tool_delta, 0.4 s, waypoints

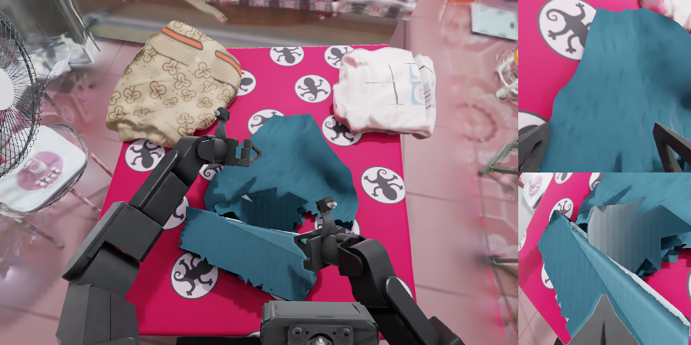R 79 723 206, -61 68 40, 78 46 41, 0. L -48 779 464, 64 68 36, 77 -51 -39, 99. Camera 849, -1 89 46, 100 1 0

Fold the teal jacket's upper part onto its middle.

R514503527492495467500 L535504515503510503501
